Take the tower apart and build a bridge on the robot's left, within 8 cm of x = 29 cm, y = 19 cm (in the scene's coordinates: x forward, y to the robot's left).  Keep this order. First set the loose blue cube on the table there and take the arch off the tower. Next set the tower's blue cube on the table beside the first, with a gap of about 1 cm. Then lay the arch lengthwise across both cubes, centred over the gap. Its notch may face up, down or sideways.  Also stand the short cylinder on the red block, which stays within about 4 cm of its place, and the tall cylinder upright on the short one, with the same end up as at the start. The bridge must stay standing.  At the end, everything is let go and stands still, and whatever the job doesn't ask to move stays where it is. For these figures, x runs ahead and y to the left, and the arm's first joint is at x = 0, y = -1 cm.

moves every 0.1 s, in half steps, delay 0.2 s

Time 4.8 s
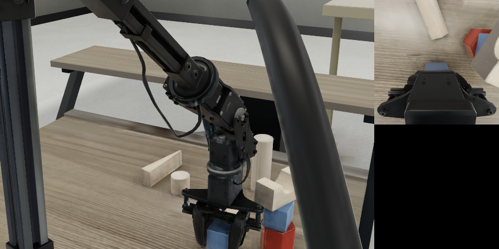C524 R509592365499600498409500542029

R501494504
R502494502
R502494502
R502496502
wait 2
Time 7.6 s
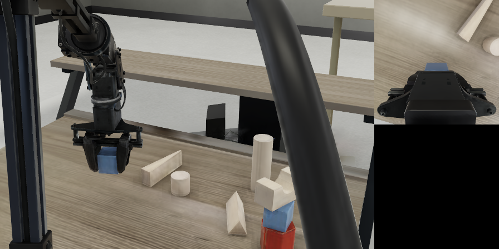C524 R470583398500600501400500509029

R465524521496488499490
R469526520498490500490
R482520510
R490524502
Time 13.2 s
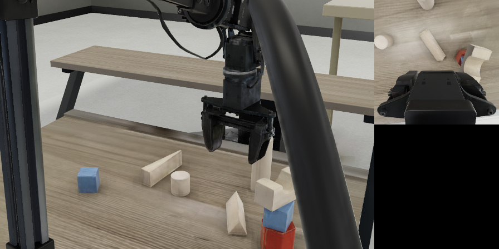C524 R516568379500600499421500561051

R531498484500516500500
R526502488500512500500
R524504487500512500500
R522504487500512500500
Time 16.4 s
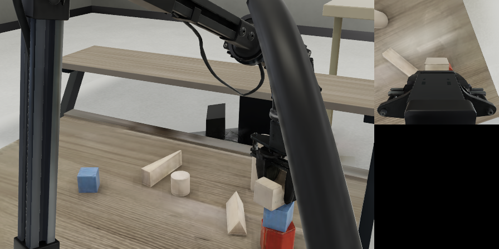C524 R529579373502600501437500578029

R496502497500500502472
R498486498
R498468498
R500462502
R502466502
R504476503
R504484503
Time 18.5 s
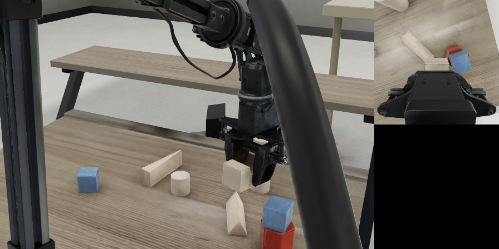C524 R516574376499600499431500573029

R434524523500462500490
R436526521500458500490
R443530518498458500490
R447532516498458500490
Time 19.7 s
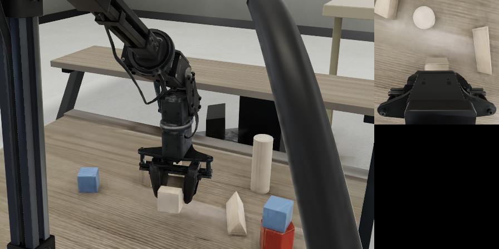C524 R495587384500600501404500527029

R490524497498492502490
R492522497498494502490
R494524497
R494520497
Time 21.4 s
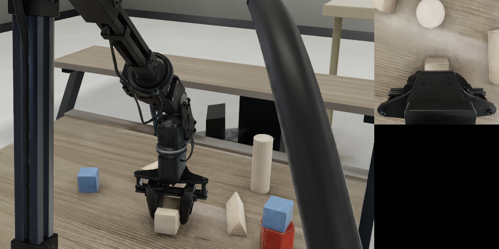C524 R494595384500600500402500522029

hold
R500504500
R500506500
R498506500500500500515
R498502500500500500515
R498502498498500500512
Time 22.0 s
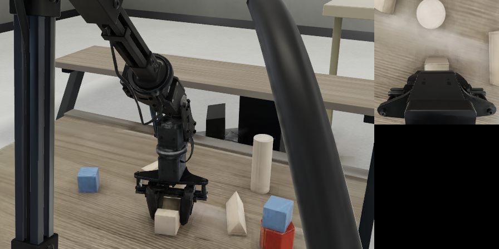C524 R494596384500600501402500522030

hold
hold
hold
hold
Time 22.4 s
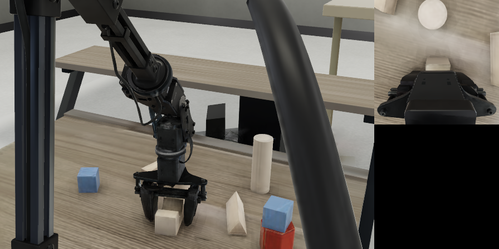C524 R494596385500600501402500521043

R500478500500500500509
R502456500502502500509
R508436501502502500505
R514420502
R533424499507504497500
R546434493509504497500
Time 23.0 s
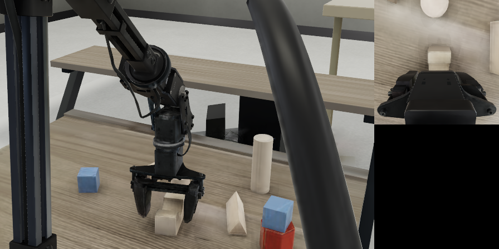C524 R493591382498600495402499521051

R557450484506508499500
R563458483505510497500
R563468481503512496500
R561476481504514499500
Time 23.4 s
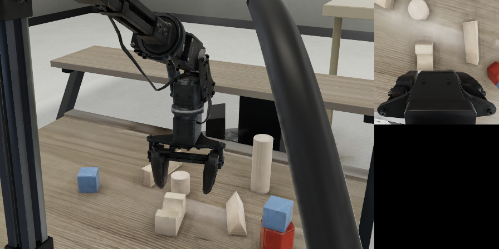C524 R500580380498600497403499523051

R560482479504516499500
R560484479503518496500
R554490480502516498500
R549494483502516498500
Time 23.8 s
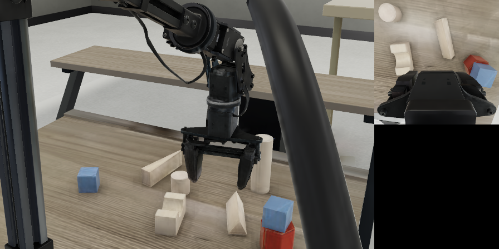C524 R511576376499600499405499532051

R547498483500516498500
R543498484502514498500
R528500488500508500500
R526500490500506500500
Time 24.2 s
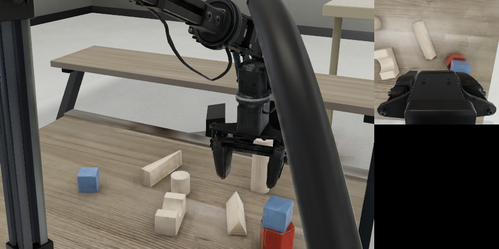C524 R519574373501600501409500541051

R527502492500506498500
R524502489500508498500
R519504493
R519504493
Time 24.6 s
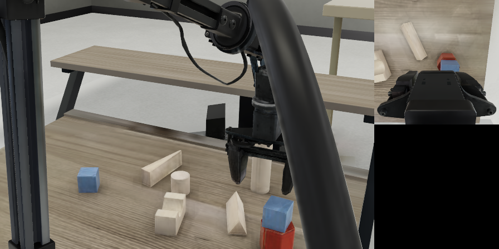C524 R523575372500600500410500545051

R519504493502504500500
R517500496
R513504496
R512508498
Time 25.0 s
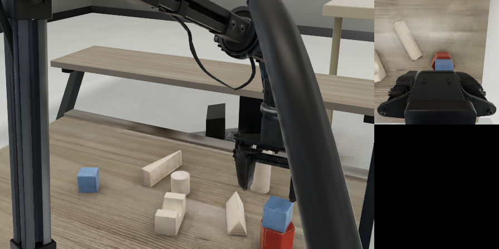C524 R525577370499600499411500546051

R510506498
R507504497
R506500499
R506498499
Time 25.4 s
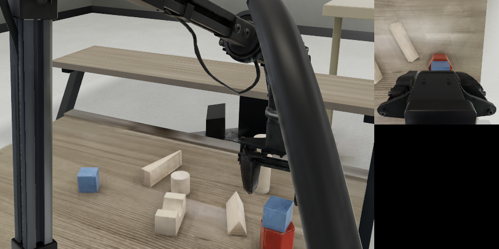C524 R526578370500600500412500547051

R506498499
R506500499
hold
hold
hold
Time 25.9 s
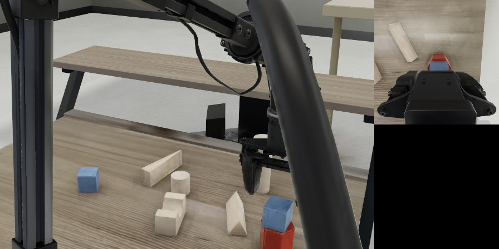C524 R527578370500600500412500547051

hold
R499508496500502500500
R495518491
R493532491
R492540489498504500500
R493538491498502502494
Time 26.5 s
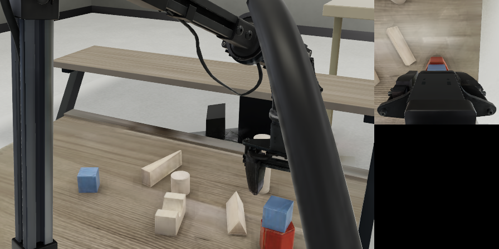C524 R528580370503600503412501547051

R495530495498500502494
R499518496498502502460
R497508495498502502460
R499504496498502500469
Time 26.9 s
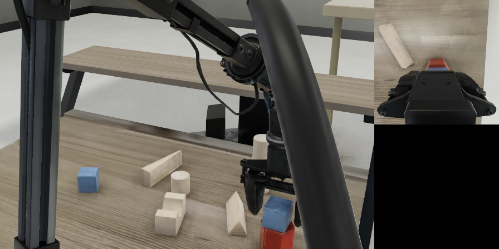C524 R527585370503600502412501548039

R498502498498502502473
R496502497498500502473
R496502497500500500473
R498486498
R498468498
R500462500
R500466500
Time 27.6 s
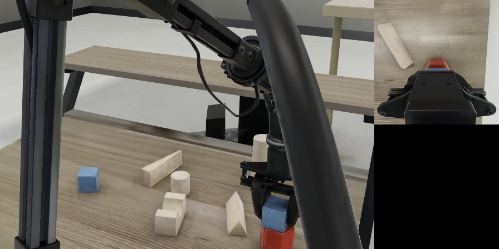C524 R527585369500600500412500548029

R502476500
R503484505
R502490502
R504490503
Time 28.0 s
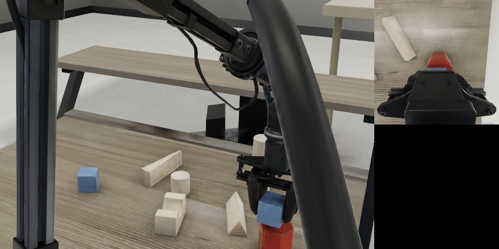C524 R526583368499600499412499548029

R504490503
R502492502
R502494500
R502496502
R502498500
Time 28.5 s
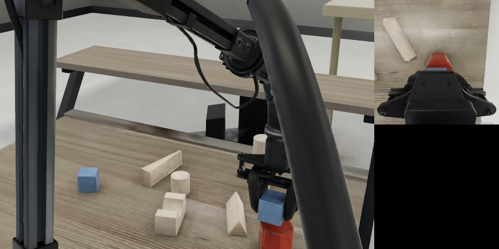C524 R526582368500600500412500548029

R500500500
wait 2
R478494509
R455490518500498500490
R437492527498496500490
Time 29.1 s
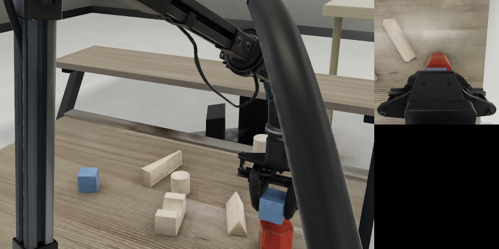C524 R526582368500600500412500548029

R426498536498492502490
R431502530498490502490
R431504528498488500490
R427504528498488500490
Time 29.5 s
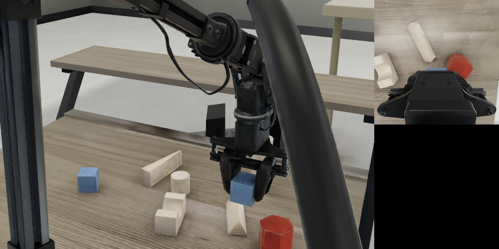C524 R516579374501600502412500548029

R438504525500488500490
R438506525500486500490
R431508526498486500490
R442508522498486500490
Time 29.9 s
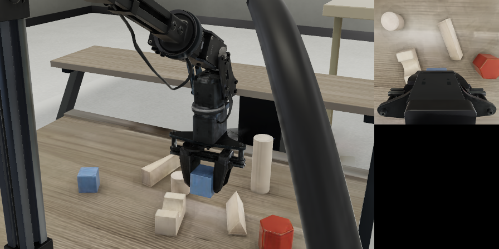C524 R504579379500600501409500542029

R442510522498482500490
R435514527498480500490
R450512521500484500490
R448512521500482500490
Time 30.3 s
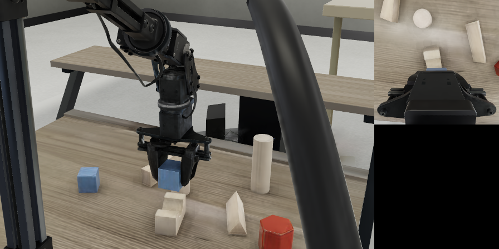C524 R493579384500600501406500534029

R440514525498478500490
R431518526498474500490
R432522524498474500490
R440520525498478500490
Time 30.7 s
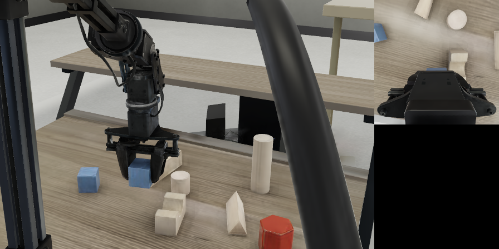C524 R483581387500600500402500521029

R442522524498480500490
R446524520498484500490
R449524519498486500490
R455526518498488500490
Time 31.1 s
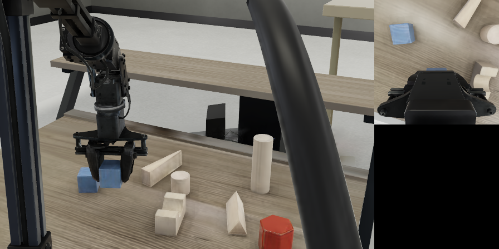C524 R472584392500600500400500507029

R459526516498490500490
R474518508
R479520505
R479524507
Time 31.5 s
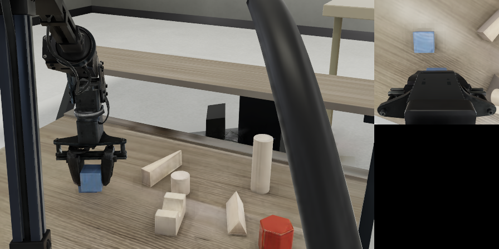C524 R465587395500600499400500499029

R481522505
R486522502
R490520502
R490520502
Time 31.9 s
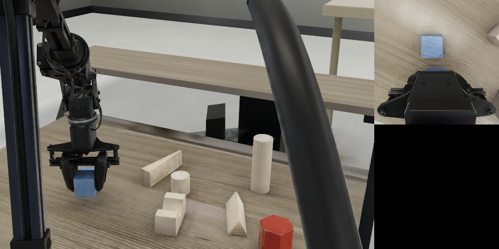C524 R463590396500600499400500499029

R490516501
R492518499
R494520499
R494520499
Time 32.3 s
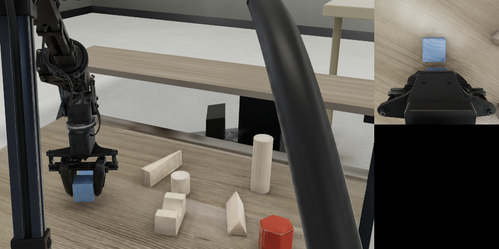C524 R462592397500600499400500499029

R494514497
R494510497
R494508497
R494506497
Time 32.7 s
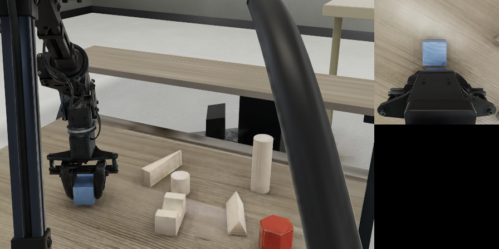C524 R462594398500600500400500499029

R494506497
R496506499
R498504500
hold
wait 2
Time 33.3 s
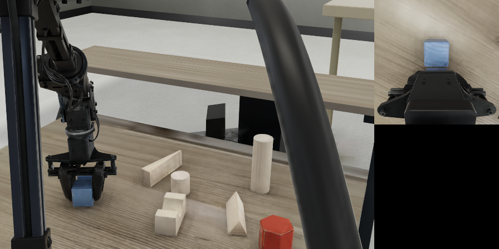C524 R461595398500600499400500499029

R500502500
R500506500
R500506500500498500516
R500502500500498500516
R500500500500498500512
hold
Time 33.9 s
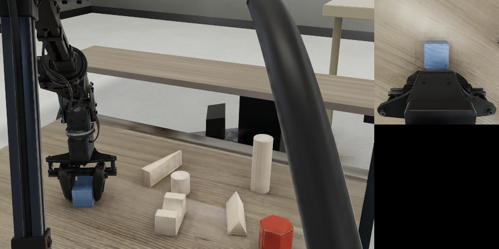C524 R461595398500600500400500499036

hold
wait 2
R500480500500500500509
R500458500500500500509
R513450494500500500505
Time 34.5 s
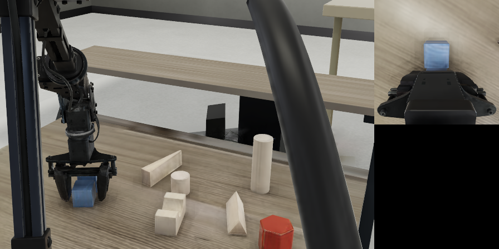C524 R461595398500600500400500499045

R526448492
R544454486504502501500
R560468481504506501500
R566478477502510500500
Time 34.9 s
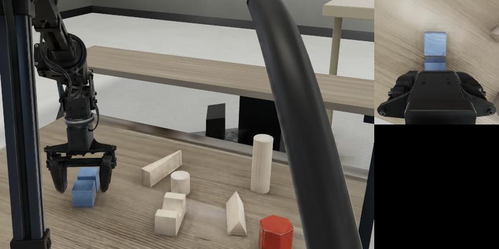C524 R463589396500600498400500497051

R564486475500510500500
R560490475500510500500
R558492476500512500500
R554496478500514500500
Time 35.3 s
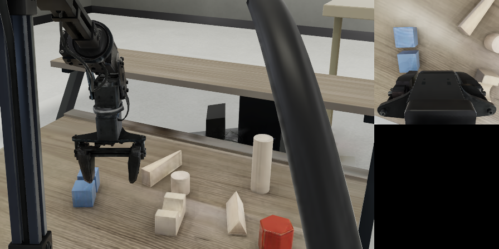C524 R474585393500600500400500502051

R550498479500516500500
R548500479500514500500
R543500480500512500500
R528500488500510500500
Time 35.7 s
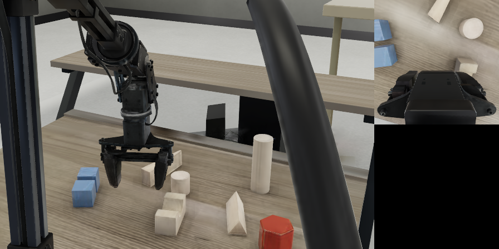C524 R483585389500600499401500511051

R524500491502508500500
R524502489502506500500
R524502489
R520502491500504500500
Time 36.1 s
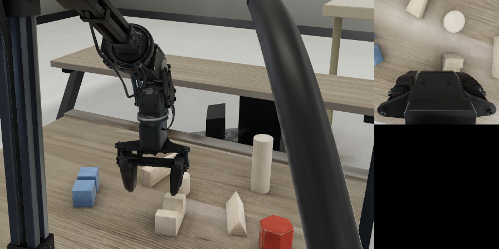C524 R488586386500600499401500517051

R517504492
R518504490500504500500
R513504494
R511506494
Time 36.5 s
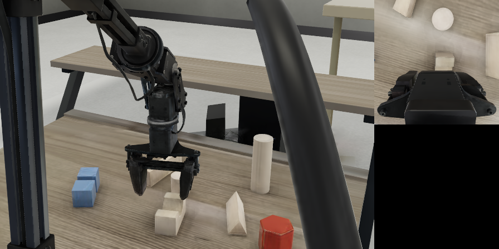C524 R492586385500600499402500519051

R511510494
R509508495
R505504495
R505500497
